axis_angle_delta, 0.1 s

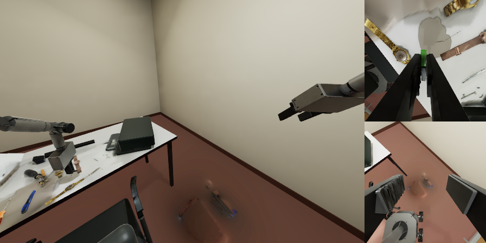R 545 -442 461, 65 3 -76, 0 -100 -4, 72. L 618 667 74, -4 10 -99, 95 32 0, 8. Base. Camera 121 0 648, 90 0 -44, 0 -100 0

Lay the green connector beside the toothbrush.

right position: 0.0 0.0 0.0; gripper: 7.1
left position: -0.3 1.9 0.5; rotation: 0.01 -0.10 -0.99 3.6; gripper: 0.0
base: 0.0 0.0 0.0
